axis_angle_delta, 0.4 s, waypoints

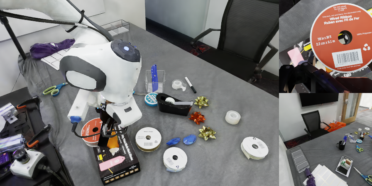R 360 -332 109, -21 23 -95, 66 75 3, 87. Camera 264 -724 629, 40 63 -67, 82 -57 -6

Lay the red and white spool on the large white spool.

position: 1.3 -0.7 5.4; rotation: 0.65 -0.07 -0.76 1.1; gripper: 7.7
